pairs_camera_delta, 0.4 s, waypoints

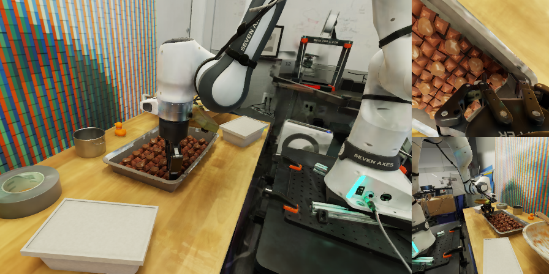R -96 97 638, -11 89 44, 30 45 -84, 40. Camera 417, 11 -89 -44

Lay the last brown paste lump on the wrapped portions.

position x=+5 y=-64 z=-24 rotation rx=-0.8 ry=+4.2 rz=+2.2 grip=-1
